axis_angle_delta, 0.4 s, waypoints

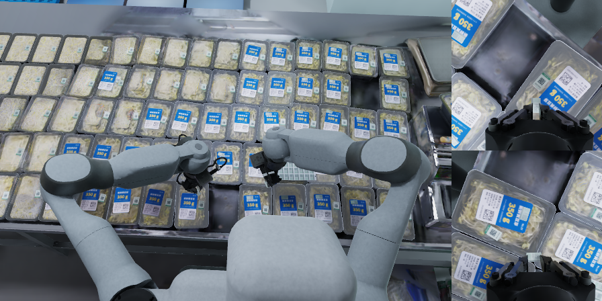R 477 -93 101, 1 0 -100, 91 41 0, 23. L 432 159 100, 0 0 -100, -64 77 0, 12. Camera -43 35 1319, 47 2 -88, 5 -100 0

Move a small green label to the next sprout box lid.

right position: -6.6 4.7 -1.2; rotation: 0.05 0.07 1.00 7.7; gripper: 1.6
left position: 0.8 5.7 -1.3; rotation: 0.05 0.06 1.00 2.2; gripper: 0.5
